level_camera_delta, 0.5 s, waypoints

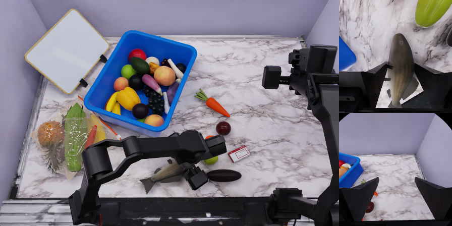R 358 667 517, 3 63 77, 100 0 -4, 86. L 45 922 321, -10 98 18, 55 21 -81, 53. Camera 948, 0 87 49, 100 0 0

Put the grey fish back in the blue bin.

R500500500500500500500 L484389520503505507459
